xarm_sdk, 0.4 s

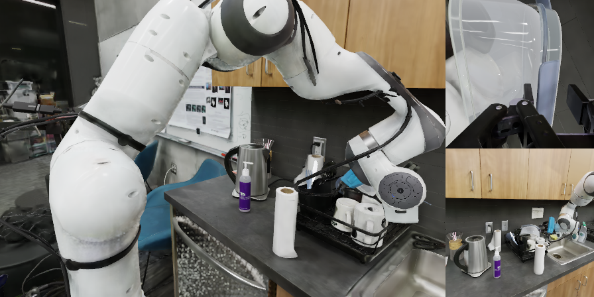R 760 -214 236, 94 24 -26, 34 -47 81, 40. Camera -104 -398 517, 66 71 -24, 73 -68 0
arm.set_servo_cartesian([760.5, -213.9, 236.2, 107.6, -31.3, 94.9])
arm.set_gripper_position(384)

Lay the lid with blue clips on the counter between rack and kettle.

arm.set_servo_cartesian([774.0, -210.8, 232.4, 108.2, -32.3, 94.5])
arm.set_gripper_position(390)
